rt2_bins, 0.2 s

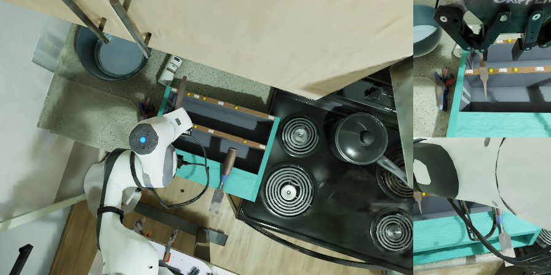R 646 140 216, 22 -4 -97, 8 -99 6, 49. Camera 597 6 1172, 4 2 -100, 35 -94 0

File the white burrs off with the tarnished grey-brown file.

0 143 138 119 124 129 132 111
